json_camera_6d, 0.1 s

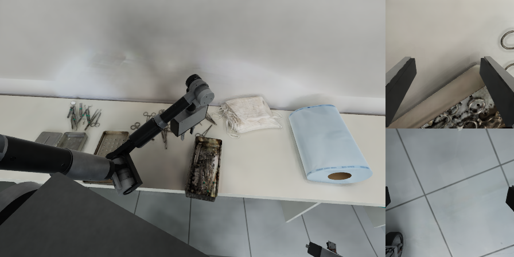R 542 529 787, 12 36 92, 90 34 -26, 82. L -25 28 807, -10 59 80, 74 -50 45, 46. Base. Head 25 50. Camera 723, 2 -64 -77
{"right": {"position": [0.542, 0.529, 0.787], "rotation": [0.412, -0.866, 0.285, 0.903, 0.345, -0.257], "gripper": 0.082}, "left": {"position": [-0.025, 0.028, 0.807], "rotation": [-0.666, -0.639, 0.385, 0.739, -0.497, 0.454], "gripper": 0.046}, "base": [0.000, 0.000, 0.000], "head": [0.435, 0.870]}

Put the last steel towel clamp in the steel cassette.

{"right": {"position": [0.542, 0.529, 0.787], "rotation": [0.411, -0.866, 0.285, 0.903, 0.345, -0.257], "gripper": 0.082}, "left": {"position": [-0.085, -0.004, 0.856], "rotation": [-0.887, -0.439, 0.147, 0.434, -0.679, 0.592], "gripper": 0.044}, "base": [0.000, 0.000, 0.000], "head": [0.435, 0.870]}
